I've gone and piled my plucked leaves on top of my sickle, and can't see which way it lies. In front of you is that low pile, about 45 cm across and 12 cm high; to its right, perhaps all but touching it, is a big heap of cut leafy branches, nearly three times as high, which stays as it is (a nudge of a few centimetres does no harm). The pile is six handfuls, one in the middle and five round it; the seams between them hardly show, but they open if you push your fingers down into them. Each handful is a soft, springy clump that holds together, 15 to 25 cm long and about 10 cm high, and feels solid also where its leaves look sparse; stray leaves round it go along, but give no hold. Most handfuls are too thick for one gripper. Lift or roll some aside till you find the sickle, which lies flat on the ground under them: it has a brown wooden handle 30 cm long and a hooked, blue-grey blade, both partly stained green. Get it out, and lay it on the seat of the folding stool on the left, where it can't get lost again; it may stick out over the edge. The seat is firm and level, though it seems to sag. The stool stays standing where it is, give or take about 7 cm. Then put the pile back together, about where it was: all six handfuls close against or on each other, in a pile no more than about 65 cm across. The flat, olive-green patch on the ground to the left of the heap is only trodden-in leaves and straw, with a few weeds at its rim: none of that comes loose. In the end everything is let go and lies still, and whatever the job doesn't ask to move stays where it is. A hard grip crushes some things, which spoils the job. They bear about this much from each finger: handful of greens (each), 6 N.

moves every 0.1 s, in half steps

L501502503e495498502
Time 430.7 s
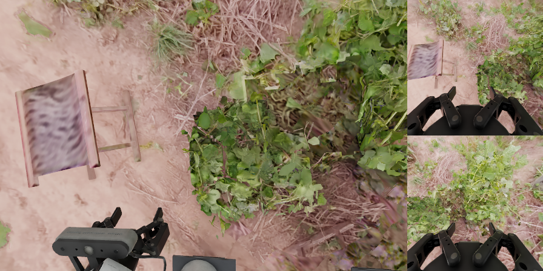C580 R622629219502588547600496502090e605586069 L443632217499589546600500504090e461585068

L508512508499504497500e478492506
L519524517496508494500e452484517
L534542527494516489500e421472530
L549560540491522485500e389462547
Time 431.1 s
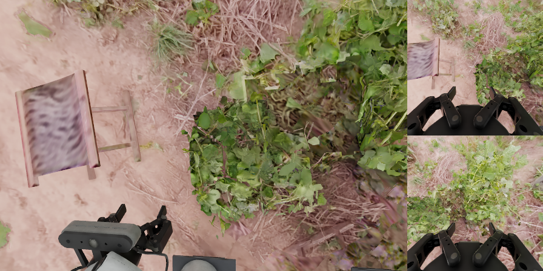C580 R622629219502588547600496502090e605586069 L445636218503589544600496500090e456583070

L563580548488526486500e368454568
L577600549485528485500e358450593
L589618546481528488500e360448617
L599632539478528491500e372448637
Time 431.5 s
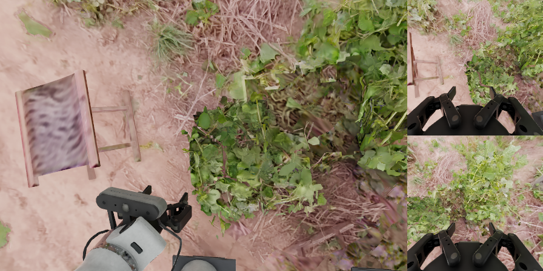C580 R622629219502588547600496502090e605586069 L458653225518592534598487484090e435576085

L603642528474530494500e390450656
L604648515475530498500e411454667
L600652505475530503500e437458673
L593652491477528508500e463464673
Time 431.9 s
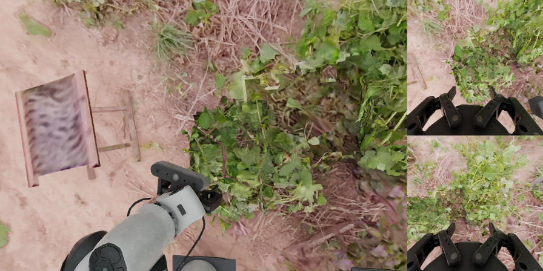C580 R622629219502588547600496502090e605586069 L472674225523595519594483471090e424571105

L579646481479528513500e488468664
L567636474484526517500e511472652
L553622470488524519500e528476635
L540606471490522518500e539480616
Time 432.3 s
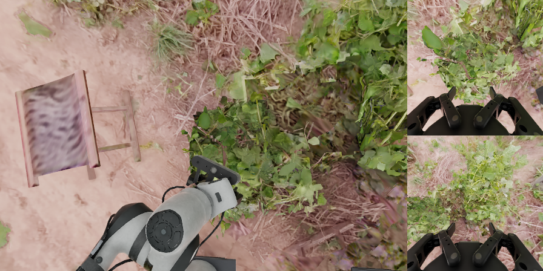C580 R622629219502588547600496502090e605586069 L482694221518598507590486460090e424567127

L529590473493520517500e543484596
L517572479498516516500e542488576
L511552485499512513500e535492556
L508534490501508509500e524494536
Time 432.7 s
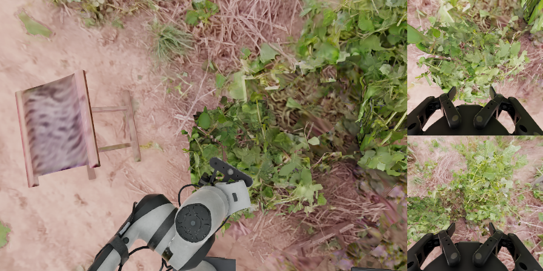C580 R622629219502588547600496502090e605586069 L485705217511599502587491452090e429565139

L506518496502504505500e514498519
L504508500
L504502502
hold
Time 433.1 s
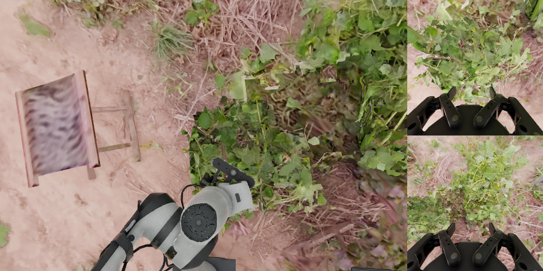C580 R622629219502588547600496502090e605586069 L485707216509600502587493451090e431564141

hold
L504500500
L505500498
L505500498
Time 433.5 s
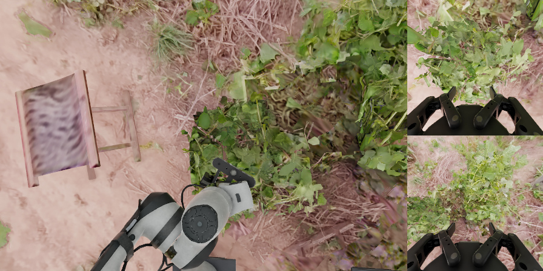C580 R622629219502588547600496502090e605586069 L485707217509600503587494451090e431564141

L503500497
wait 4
L502506494498498499500e500500504
L501526481495492502500e515498517
L499552461491480505500e536494534
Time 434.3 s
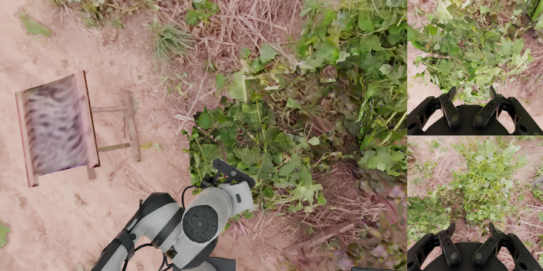C580 R622629219502588547600496502090e605586069 L486709215510600502588492453090e432564143

L490576442489470511500e564490548
L471590434489460517500e601484555
L448590437494452524500e633478549
L426574454502446531500e660476532
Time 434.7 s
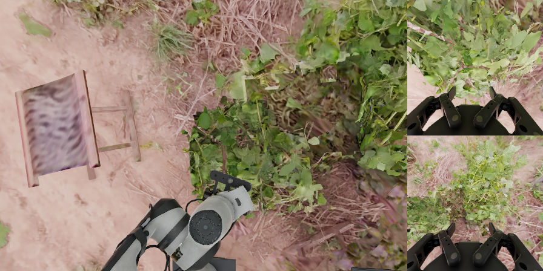C580 R622629219502588547600496502090e605586069 L485721203508600496596491474090e439564149

L412550478514442534500e674476509
L407522505523442533500e674478483
L411498526531446530500e662482463
L421480539533452525500e643488449
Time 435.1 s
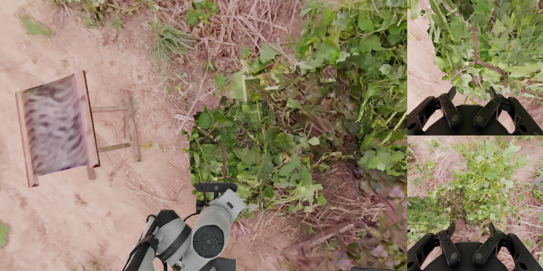C580 R622629219502588547600496502090e605586069 L476726200497600503600503504090e456561150

L435468542532462517500e616492444
L453466541527474513500e587494447
L467472532520484510500e560496460
L477480525514492508500
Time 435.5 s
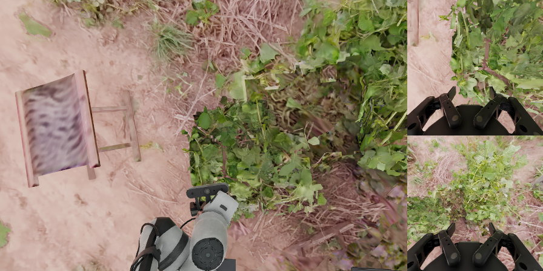C580 R622629219502588547600496502090e605586069 L471723203492599512598506518090e467560145

L481486520508496506500
L482488518507498505500
L482490518506498507500
L484490517506500507500
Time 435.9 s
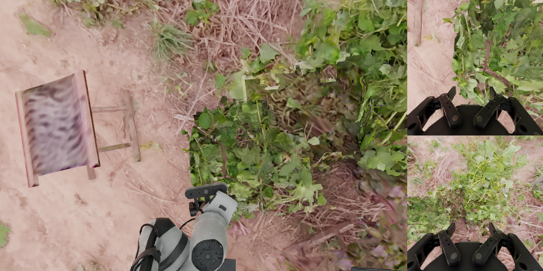C580 R622629219502588547600496502090e605586069 L471723204491599514598506519090e468560144

L486490514504500506500
L491494511
L498496506
hold
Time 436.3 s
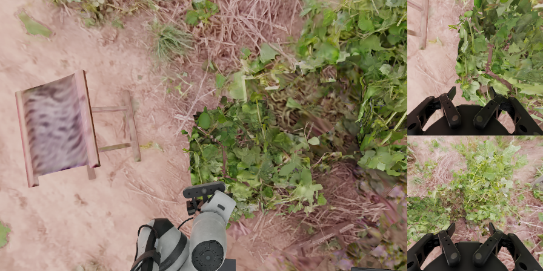C580 R622629219502588547600496502090e605586069 L468722205488598516598509519090e470560143

L506502500
L504502500
hold
hold
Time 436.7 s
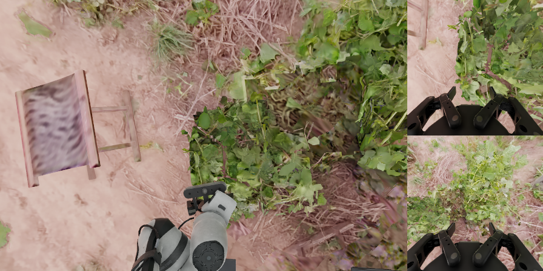C580 R622629219502588547600496502090e605586069 L469722205488598516598509519090e471560143

L526506504497512497482
L552510511496524494482
L576514516495534491461
L590518522494540489476
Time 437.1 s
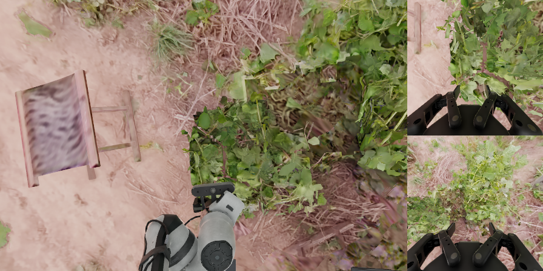C580 R622629219502588547600496502090e605586069 L474723206488598516599510509064e473561145

L601516527494544484460
L610516528492548482474e490512550
L617518527491554481460e486514555
L626518526491560481474e483516562
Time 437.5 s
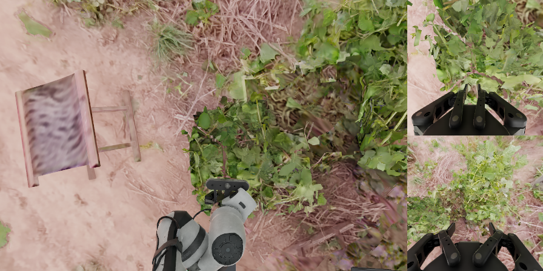C580 R622629219502588547600496502090e605586069 L482726208492599515599509495022e475563150

L619528526493556480471e490522572
L615536526495552481487e499530582
L597550521496544483491e514540590
L577564517499534487500e533550598
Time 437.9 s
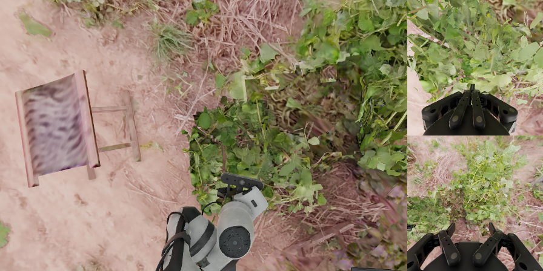C580 R622629219502588547600496502090e605586069 L493728211500599514598503478000e476565157

L554580510500524489500e550562605
L531590504500514494500
L510588502501508498500
L508582506502506501500
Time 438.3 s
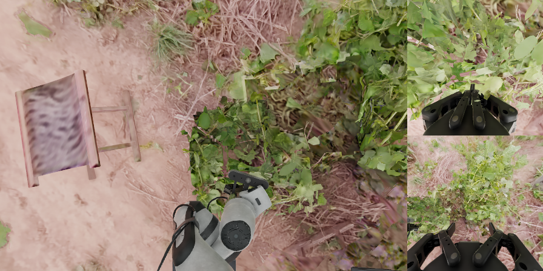C580 R622629219502588547600496502090e605586069 L497736211505599514596499473000e481571167

L511574511504506500500e555568571
L500500500500500500500
hold
L499496497
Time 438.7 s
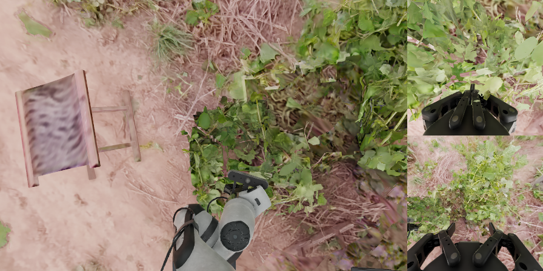C580 R622629219502588547600496502090e605586069 L497737211505599515596499473000e481572168

hold
hold
hold
hold
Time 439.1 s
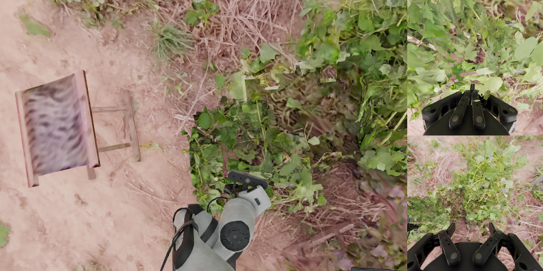C580 R622629219502588547600496502090e605586069 L497737211505599515596499474000e480571167

L500474496497508501500
L501448498497512503500
L496420494496516505500
L495396491494520504500
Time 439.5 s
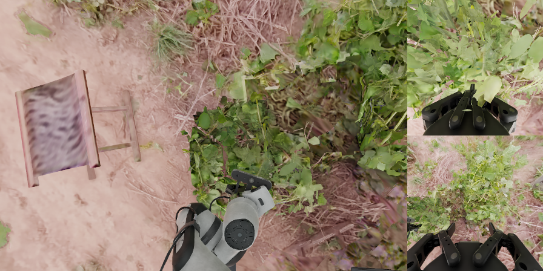C580 R622629219502588547600496502090e605586069 L499734210504599511595500469000e478569164

L501392477495528502500
L500398463497532503500
L503430441496542505500
L510460424496548505500
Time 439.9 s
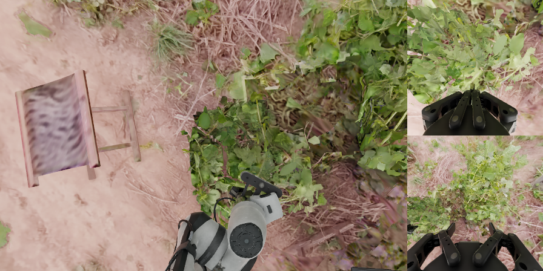C580 R622629219502588547600496502090e605586069 L503721206503600507587501450000e470562150

L521486413496552505500
L529502408494554504500
L534510408493554506500
L535510411493554506500
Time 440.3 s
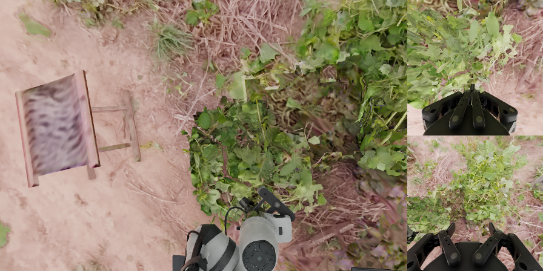C580 R622629219502588547600496502090e605586069 L509723195502600504572501431000e471561146

L532516418493554506500
L529522425493554506500
L523542434497550503500
L520560441499548502500
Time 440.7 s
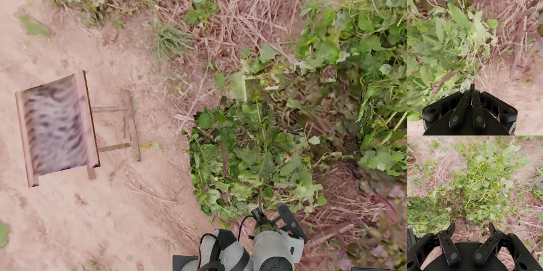C580 R622629219502588547600496502090e605586069 L515726185500600502551501414000e475562146

L515580452503538499500
L512596462502532496500
L508580475501522498500e619560554
L506586490503522499500
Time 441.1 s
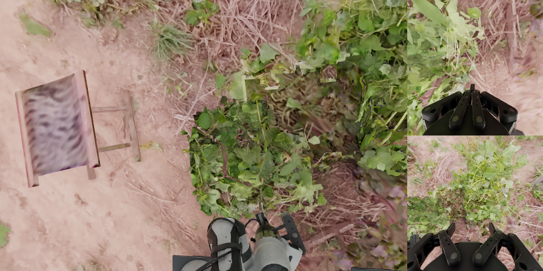C580 R622629219502588547600496502090e605586069 L517738178502600503536502407000e490570156

L506586500505524498500
L499570523506520496500
L487556542504516495500
L478536562504514495500
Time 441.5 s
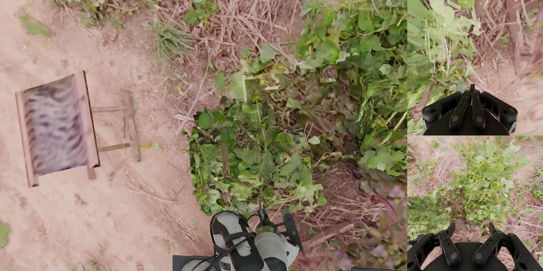C580 R622629219502588547600496502090e605586069 L517747180504600504530503405000e503579159

L476516574502510494500
L478504580503508493500
L480496580502508490500
L506492563502508484500
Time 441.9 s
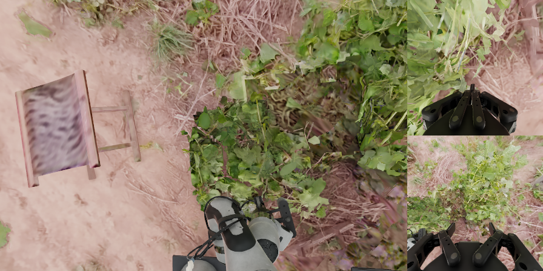C580 R622629219502588547600496502090e605586069 L514749191507600505527503404000e502582167

L533492546503510477500
L561492530503510473500
L577494519501510470500
L585496514501510470500
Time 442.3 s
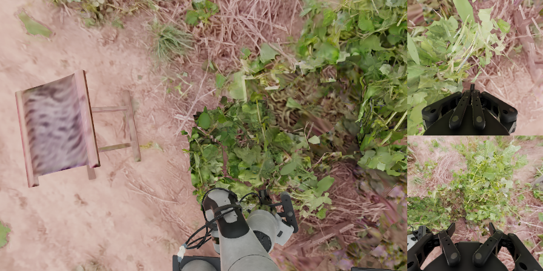C580 R622629219502588547600496502090e605586069 L524746197522597507524501403000e500584172

L585498514501510472500
L587498514501508477500
L588496517501504481500
L590492518502502484500
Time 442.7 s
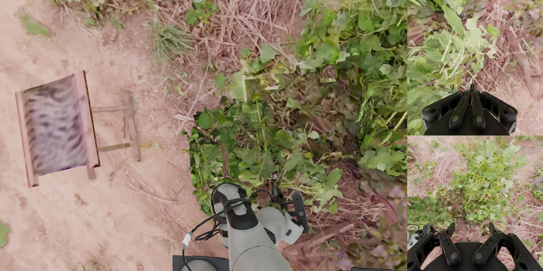C580 R622629219502588547600496502090e605586069 L535746198530595507521500402000e501587175

L594488519502500484500
L591488520502500484500
L587490519502500486500
L561492515499492491500e499506508
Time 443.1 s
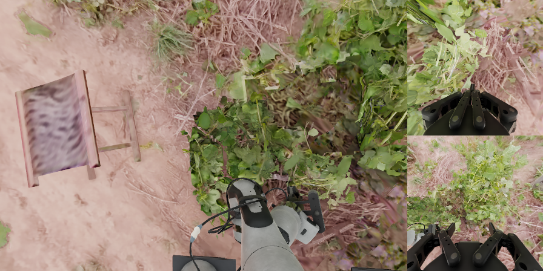C580 R622629219502588547600496502090e605586069 L549744200537593507520500402000e503589174

L535494510500486496500
L492492503497472503500
L460490497496460509500
L436486487494452515500
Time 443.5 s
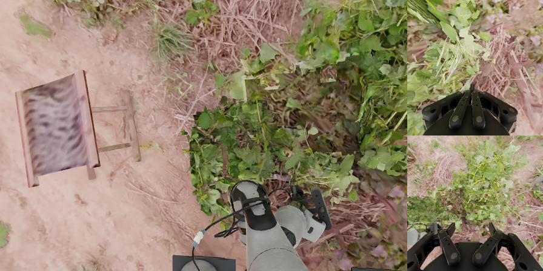C580 R622629219502588547600496502090e605586069 L551745201535593510533498406000e504589173

L424476475492450518500e482442445
L417466470492448520500e471432438
L413456470492446520500
L415454469490448518500
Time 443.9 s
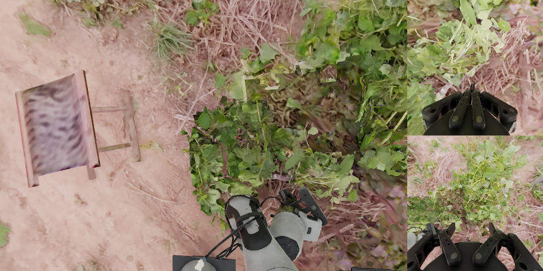C580 R622629219502588547600496502090e605586069 L542745199523596514556498417000e505585168

L416454467491450516500
L436462476495464511500
L446466480497464507500
L456472482498458506500
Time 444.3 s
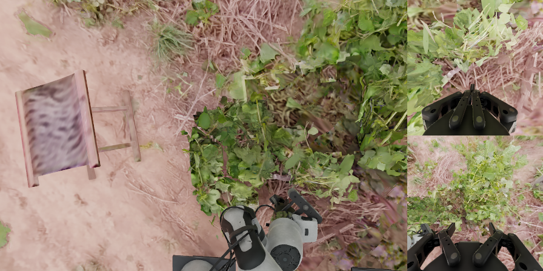C580 R622629219502588547600496502090e605586069 L534743197514598515574500433000e502579162

L458476482497450503500
L458476482497448503500
L458474482497446503500
L455474483497444503500
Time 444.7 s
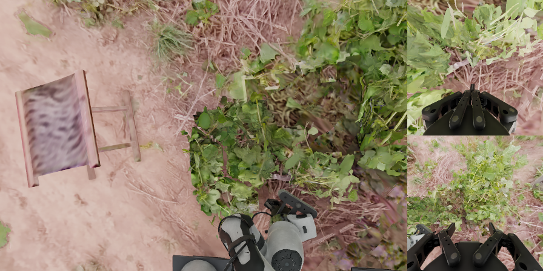C580 R622629219502588547600496502090e605586069 L531743196510598516588500452000e503578158

L458472482498448504500
L459472483497450501500
L464472483497460501500
L464474483497460501500
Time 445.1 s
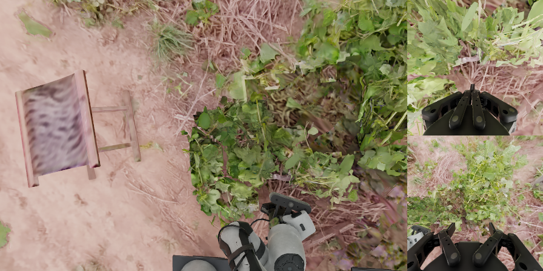C580 R622629219502588547600496502090e605586069 L528742195505598518596500473000e504577154

L463474485497458501500
L466474484497462501500
L472476484497476501500
L478476484498486499500
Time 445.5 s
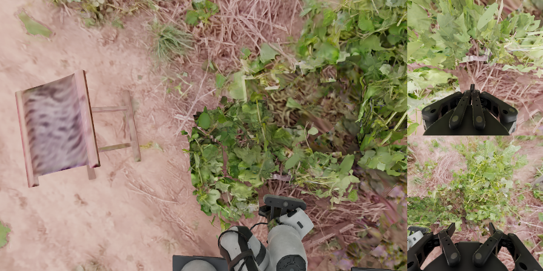C580 R622629219502588547600496502090e605586069 L526742195501598518599501489000e505576152

L479478487498492499500
L479478487
L479478487
L481478488
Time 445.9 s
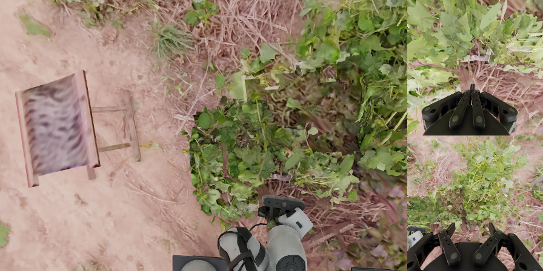C580 R622629219502588547600496502090e605586069 L524741194501598518600501491000e504576151

L485480489
L490482492
L497488497
L500494500
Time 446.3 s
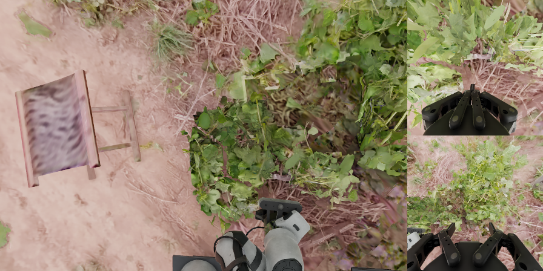C580 R622629219502588547600496502090e605586069 L523738193501599517600500492000e501573150

hold
L502504505
L500506504
L500506504
